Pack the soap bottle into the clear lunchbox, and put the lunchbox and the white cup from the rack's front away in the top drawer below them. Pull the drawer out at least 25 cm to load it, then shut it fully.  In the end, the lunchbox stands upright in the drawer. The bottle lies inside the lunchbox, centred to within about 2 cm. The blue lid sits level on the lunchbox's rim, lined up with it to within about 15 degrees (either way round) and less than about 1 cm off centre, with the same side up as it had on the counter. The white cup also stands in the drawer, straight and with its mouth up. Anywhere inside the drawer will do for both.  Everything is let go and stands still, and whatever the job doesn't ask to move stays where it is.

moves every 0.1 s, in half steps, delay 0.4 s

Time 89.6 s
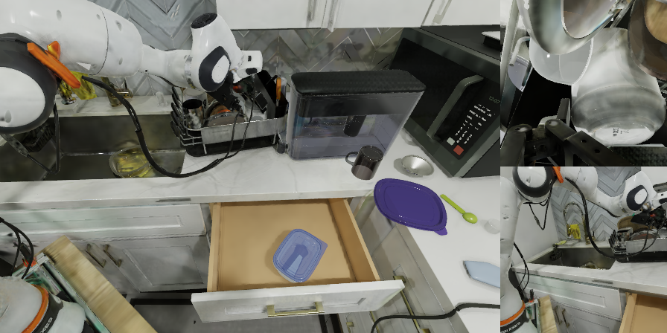C544 R508611441540586531439500579088e412533328

R497500498497500501460
R497500498497500501460
R498500499
R498500499
hold
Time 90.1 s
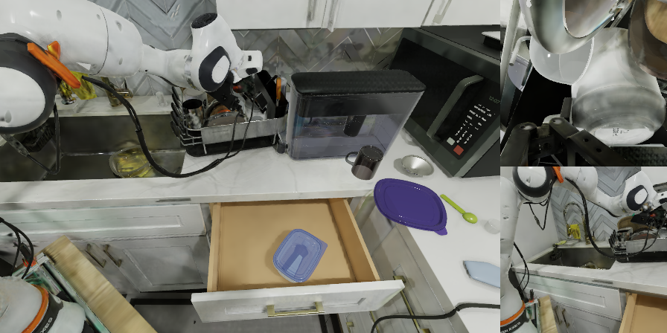C544 R508611441539586531438500579083e412533328

hold
R499486502501500498490
R497472505
R496444507503500495490
R495416508505500492490
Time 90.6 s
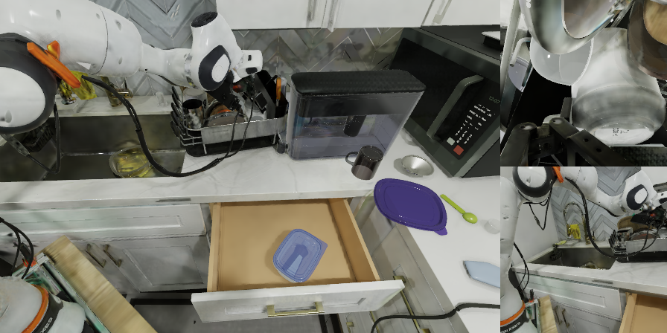C544 R508611441539587531438500579083e412533328

R494388499508502491490
R492372486505502492490
R495362462503504495490
R498360442500506496490
R500378420495510504490
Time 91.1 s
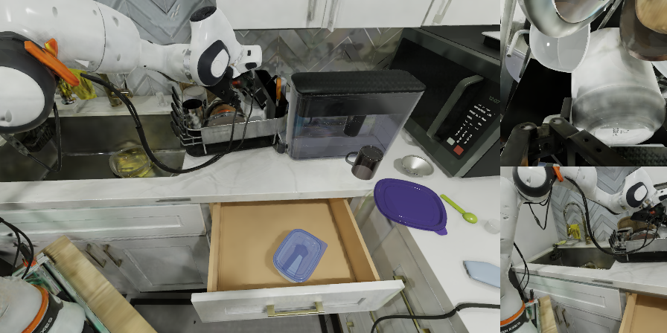C544 R508606442540586532438499579083e412532328

R504398403492514514490
R503426393487518525490
R503448393485520531490
R504466425488516523490
R506472430488516523490
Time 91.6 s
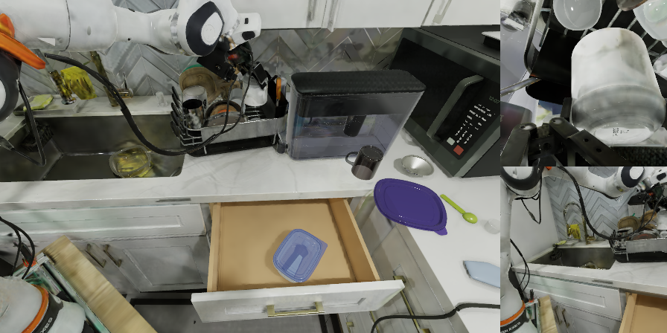C544 R507585436540586530441500581083e408527322

R503474427486518529490
R506478445491516522490
R515474438490518524490
R517478431488520528490
R517482450489518521490
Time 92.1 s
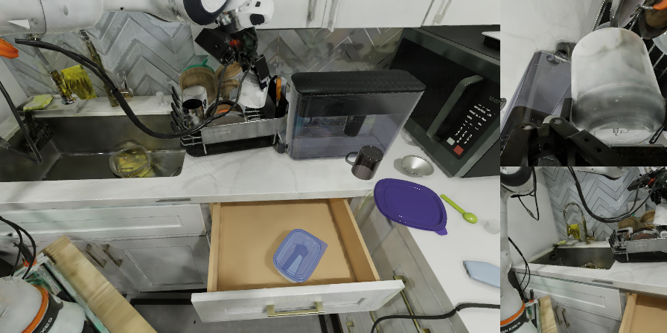C544 R506579418526595516450499586083e408525318

R513488449491520525490
R504496448492520528490
R487512449496522537490
R478522449498526541490
R470532453501526543490
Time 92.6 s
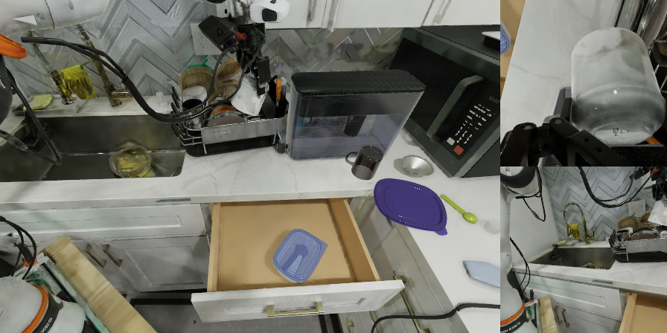C544 R505576405509599505458499591083e413527319

R463538453502526546490
R457540455502526546490
R453542454502528546490
R450546452501528548490
R443546451500528549490
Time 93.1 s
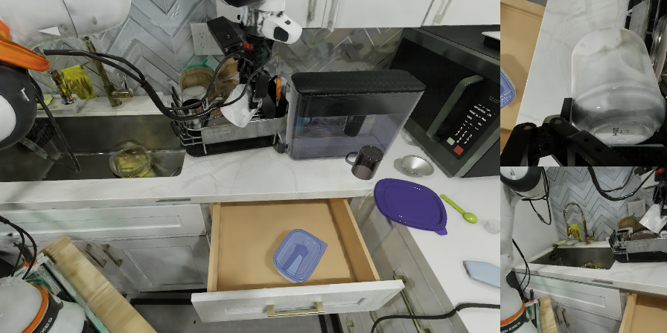C544 R499581395482598502467492594083e419530319

R443546448500528549490
R441546447500528549490
R443552451502526550490
R444558453502526550490
R457572464506522546490
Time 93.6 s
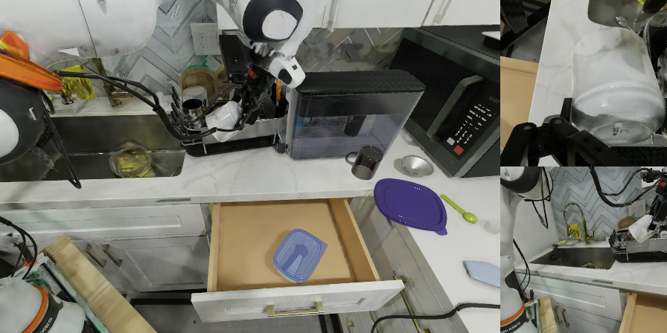C544 R489590387452588507482482597083e424532316

R469582474510518541490
R478578482510514532490
R487582487513512529490
R491582492515510526490
R495578497516510524490
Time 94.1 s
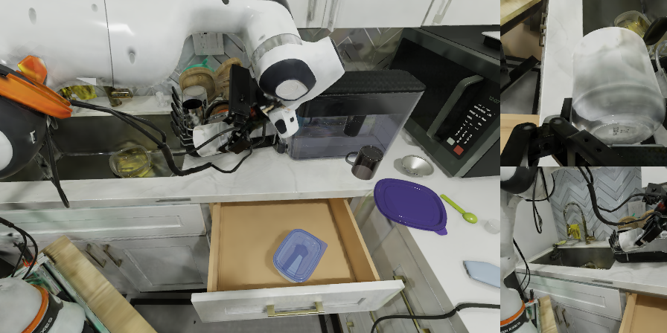C544 R480601380429569516498475597083e427533313

R498556496510508518490
R499548497506508513490
R499540497504506509490
R500534500502506508490
R500526500500508507490
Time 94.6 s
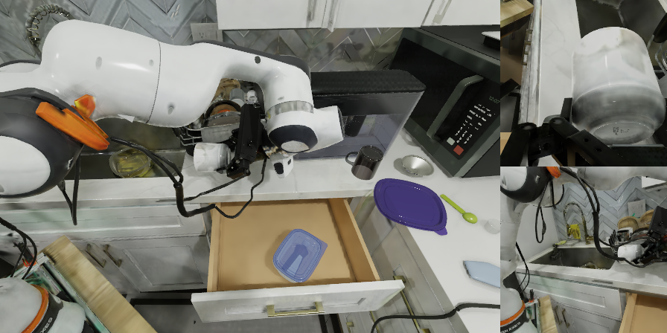C544 R478617378419553525506465594083e434539313

R503524499500508504490
R504522498498508503490
R506522499497508501490
R506520499496508500490
R506520499496508500490
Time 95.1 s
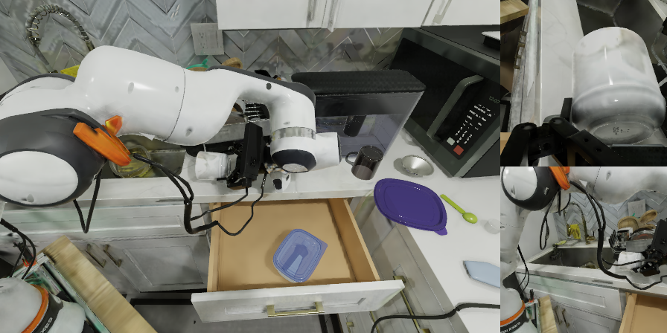C544 R477625378416546527509461592083e438544314

R504522500496508500490
R504522500496508500490
R506518499494508499490
R506512499494508499490
R506506499494508499490
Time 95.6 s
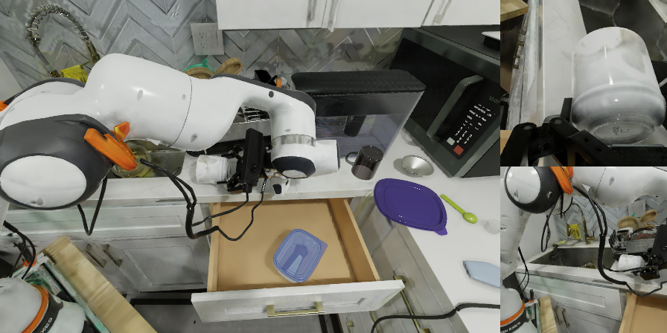C544 R477628378415545528509460591083e439546314

R504504498494508499490
R504504498494508499490
R502502497496506500490
R499502497494506501490
R499502497496504500490
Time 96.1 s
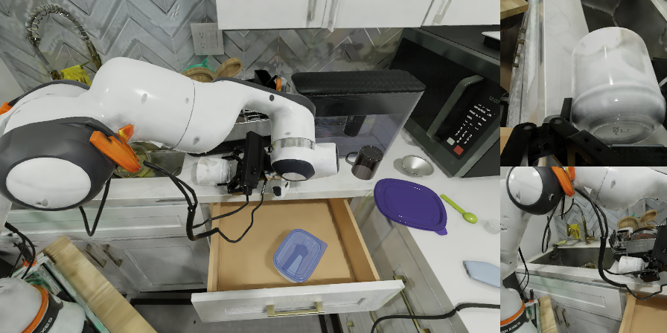C544 R477630378415545528509460591083e440546314

hold
hold
hold
hold
hold
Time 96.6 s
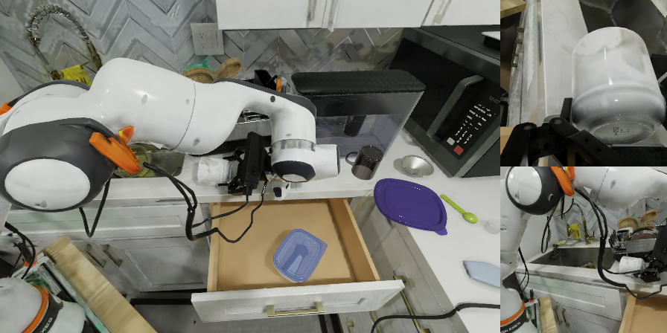C544 R478631378416545529511462592083e440546314

hold
hold
hold
R498502499500498500514
R498502499500498500505
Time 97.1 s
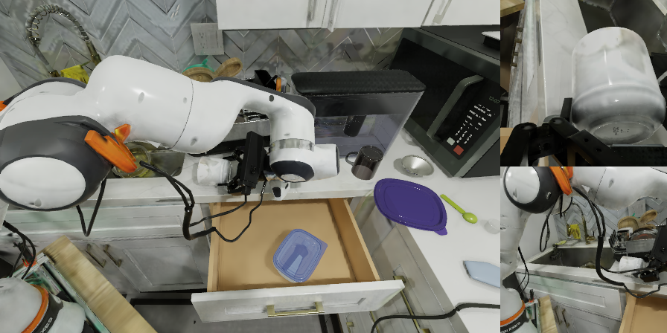C544 R478630378416546530512462592083e439545314

R498502499500498500505
hold
hold
hold
hold
hold
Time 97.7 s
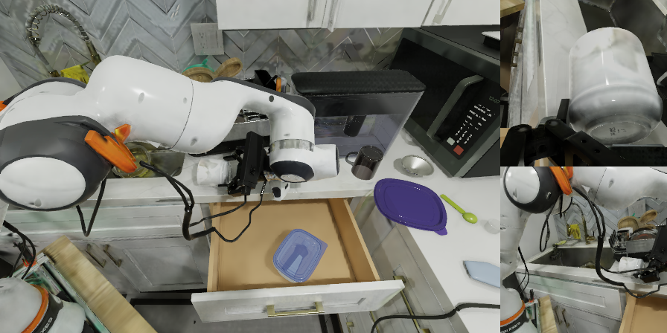C544 R478631378416546530512462592088e439545314

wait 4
R507488493499502494500
R513474487496504491500
R518458483493506481500
R518446478490510475500
R509448482483512466500
R496456488480514460500
R483466494478514456500
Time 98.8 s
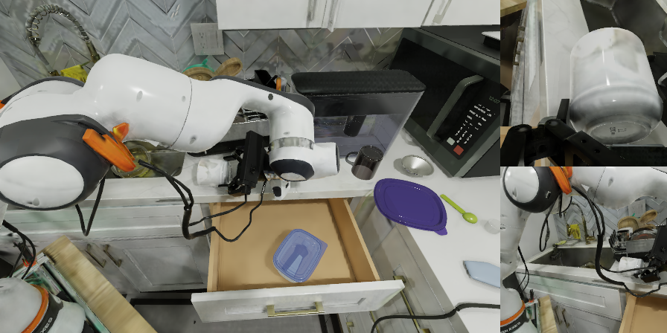C544 R479630377417548529511463592088e438544313

R471474498476514455500
R467480496475514454500
R466482493475516454500
R468484492475516454500
R469484490475516454500
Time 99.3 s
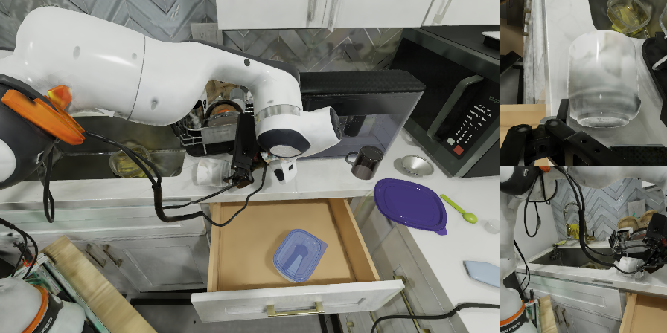C544 R483623376430566528508468594088e429534311

R470484488476516455500
R471484489477516453500
R470486491477516453500
R472486492477516453500
R469488493479514454500
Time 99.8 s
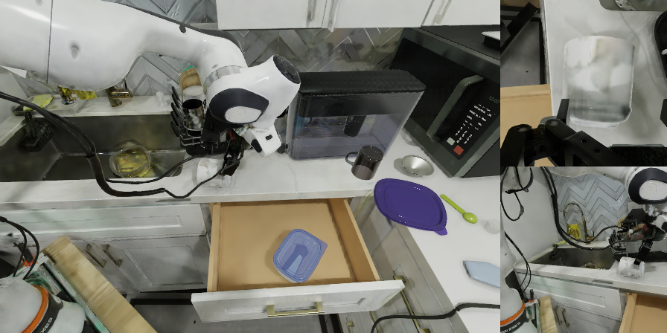C544 R481620378459590517505483598088e410521307

R471492494482514453500
R470500491487512452500
R469506490491510450500
R465512488494508449500
R462514486494506449500
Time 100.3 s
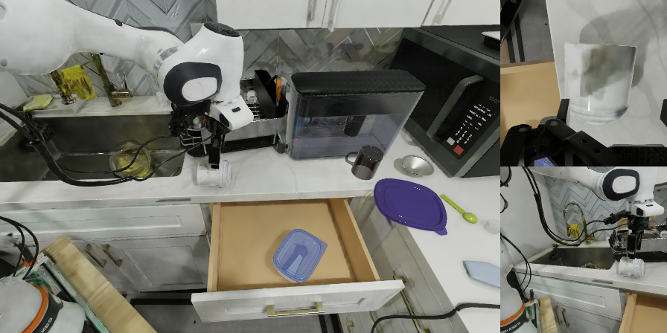C544 R478616379491600504508497600088e397515300

R460514485497506448500
R463514484497506448500
R466514483498506450500
R468514483498504450500
R473514483498504450500
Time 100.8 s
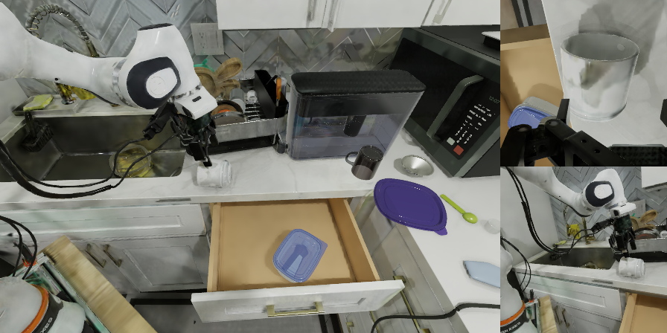C544 R475617380525597496510501599088e388513294

R476514482497504451500
R483510482499506464500
R487508483500506469500
R494504480497508470500
R496502481497508467500
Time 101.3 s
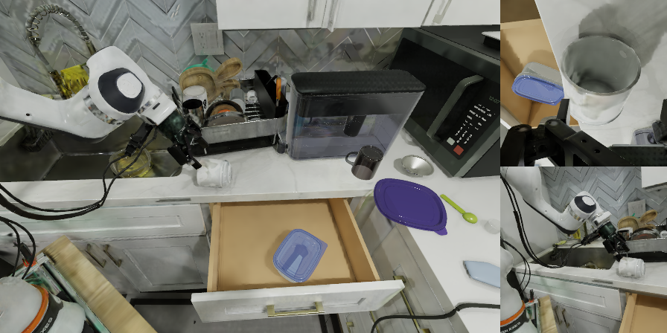C544 R468619381557582493510501600088e381512292

R493504481496508465500
R491508485496506465500
R497510486498506477500
R501512487498506487500
R507510488498508496500
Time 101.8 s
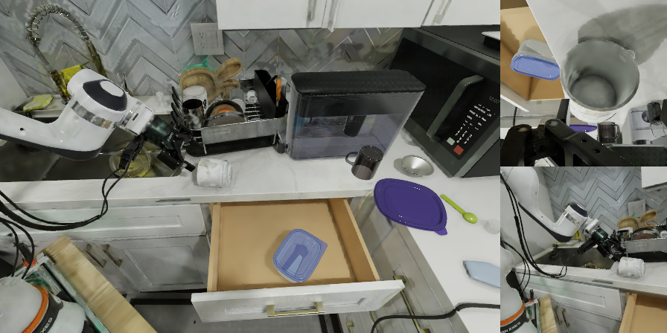C544 R465620381574567493510500600088e378512293

R510508487498508499500
R509508489498506499500
R508510491500506500500
R507510493
R505508496
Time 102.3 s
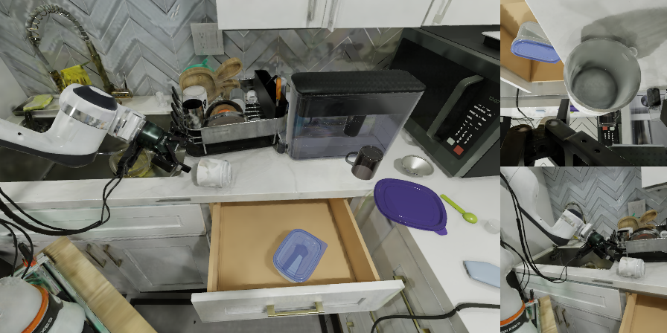C544 R463620380581558492510499600088e378512294

R503504499
hold
R502498504
R502496504
R501498503
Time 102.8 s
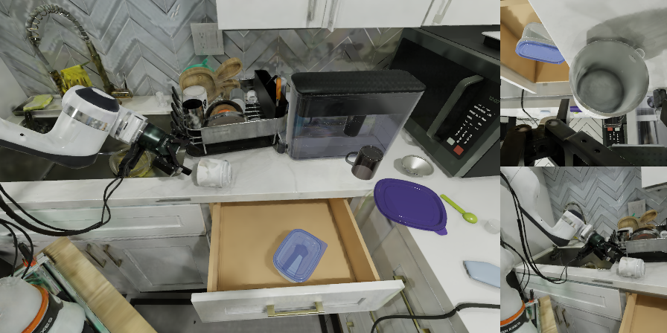C544 R464621378581558490512500599088e378512295

hold
hold
hold
R511512497
R521524492
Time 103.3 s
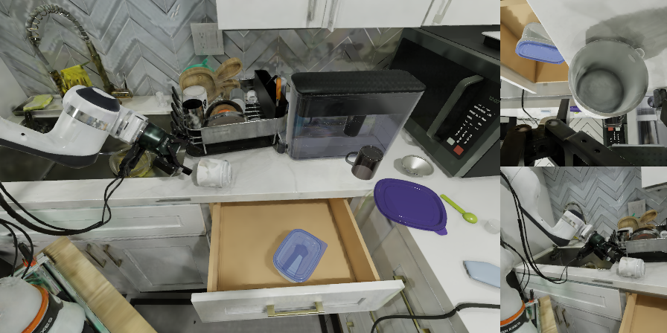C544 R464621379581557490513499599088e379512295

R534534491
R537540490
R532538494
R528534501
R524528503
R521522504
R518520504
R517518503
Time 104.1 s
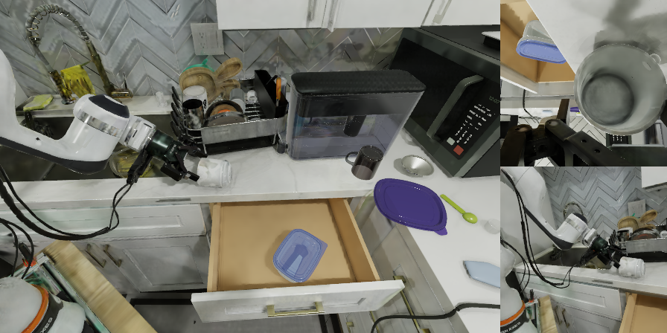C544 R469626376582556488513501599088e383513298

R517518503
R517518503
R512516503
R507512504
R502510504
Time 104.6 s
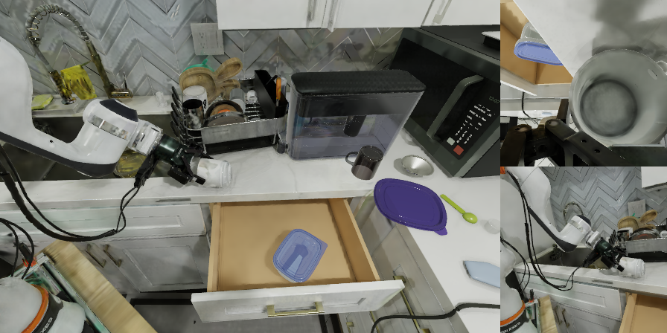C544 R473629376582556488514501599088e386514301

R500506504
R500506504
R500506504
R501504503
hold
